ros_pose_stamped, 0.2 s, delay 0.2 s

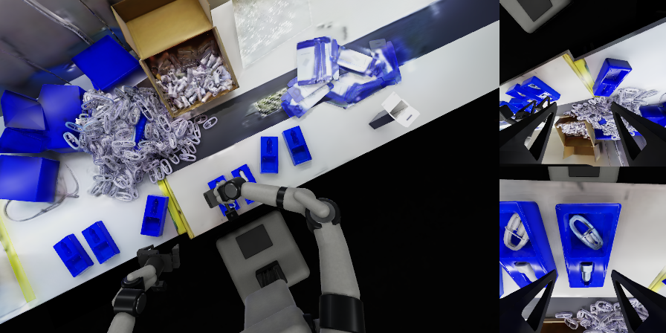R 427 -9 59, 7 2 -100, -2 100 2, 88. L 335 254 175, 34 -16 -93, 42 91 0, 89. Camera 380 -109 1079, 10 -5 -99, -44 -90 0
right_pose: {position: {x: 0.4272, y: -0.0090, z: 0.0590}, orientation: {x: -0.008, y: 0.999, z: 0.009, w: 0.035}}
right_gripper: {position: 0.0881}
left_pose: {position: {x: 0.3346, y: 0.2539, z: 0.1751}, orientation: {x: 0.210, y: 0.959, z: -0.041, w: 0.187}}
left_gripper: {position: 0.0888}

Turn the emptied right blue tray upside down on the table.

right_pose: {position: {x: 0.4390, y: -0.0777, z: 0.0785}, orientation: {x: 0.064, y: 0.996, z: -0.001, w: 0.058}}
right_gripper: {position: 0.0897}
left_pose: {position: {x: 0.3346, y: 0.2539, z: 0.1751}, orientation: {x: 0.210, y: 0.959, z: -0.041, w: 0.188}}
left_gripper: {position: 0.0900}
